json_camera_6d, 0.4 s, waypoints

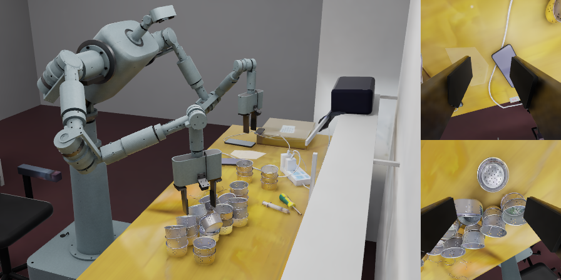R -35 209 1503, 3 94 33, -90 18 -41, 88. L 186 -53 2229, 0 94 34, -64 26 -72, 50. Camera 887, 0 -94 -34
{"right": {"position": [-0.035, 0.209, 1.503], "rotation": [0.443, 0.285, -0.850, -0.896, 0.177, -0.408], "gripper": 0.088}, "left": {"position": [0.186, -0.053, 2.229], "rotation": [0.766, 0.218, -0.605, -0.643, 0.258, -0.721], "gripper": 0.050}}

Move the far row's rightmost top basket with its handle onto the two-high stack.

{"right": {"position": [-0.020, 0.294, 1.499], "rotation": [0.172, 0.277, -0.945, -0.985, 0.043, -0.166], "gripper": 0.088}, "left": {"position": [0.186, -0.053, 2.229], "rotation": [0.766, 0.218, -0.605, -0.643, 0.257, -0.721], "gripper": 0.050}}
